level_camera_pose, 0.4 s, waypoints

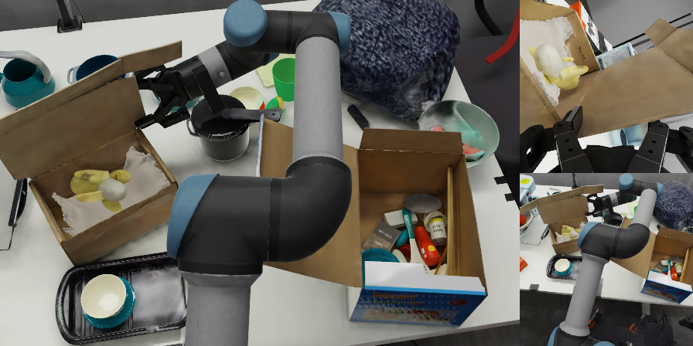R -243 876 714, -89 20 -41, -32 -91 25, 63. Camera 1052, 0 84 54, 100 0 0
R439719429411520459468409525063

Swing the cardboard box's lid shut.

R446719424414524455480403486063
